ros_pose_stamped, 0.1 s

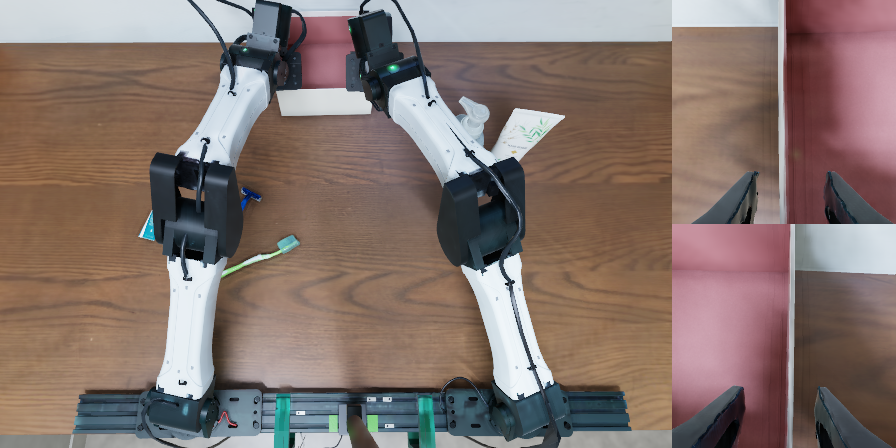R 636 -39 81, 70 2 -71, 3 -100 0, 32. L 632 143 74, 62 1 -79, 1 -100 -1, 33. Camera 65 33 788, 32 0 -95, 0 -100 0
right_pose: {position: {x: 0.6363, y: -0.0390, z: 0.0814}, orientation: {x: -0.925, y: -0.015, z: -0.381, w: 0.003}}
right_gripper: {position: 0.0317}
left_pose: {position: {x: 0.6319, y: 0.1426, z: 0.0742}, orientation: {x: -0.945, y: -0.006, z: -0.327, w: 0.005}}
left_gripper: {position: 0.0334}

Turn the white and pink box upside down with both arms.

right_pose: {position: {x: 0.6375, y: -0.0408, z: 0.0815}, orientation: {x: -0.924, y: -0.015, z: -0.381, w: 0.003}}
right_gripper: {position: 0.0253}
left_pose: {position: {x: 0.6340, y: 0.1427, z: 0.0784}, orientation: {x: -0.943, y: -0.006, z: -0.332, w: 0.006}}
left_gripper: {position: 0.0267}
